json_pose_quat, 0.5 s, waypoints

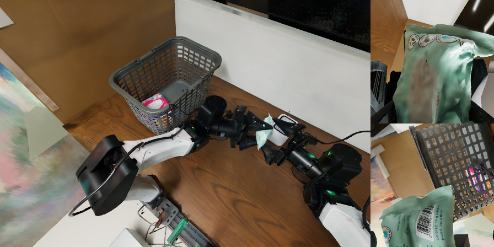R 362 49 275, 32 94 -12, -30 -2 -95, 97. L 331 58 294, 51 -86 -8, 25 6 97, 58. Camera -30 69 755, 44 36 -83, 63 -78 0
{"right": {"position": [0.362, 0.049, 0.275], "rotation": [0.662, -0.715, 0.224, -0.013], "gripper": 0.097}, "left": {"position": [0.331, 0.058, 0.294], "rotation": [0.671, 0.679, 0.282, 0.097], "gripper": 0.058}}

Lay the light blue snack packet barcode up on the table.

{"right": {"position": [0.368, 0.057, 0.284], "rotation": [0.670, -0.709, 0.219, -0.021]}, "left": {"position": [0.331, 0.058, 0.295], "gripper": 0.053}}
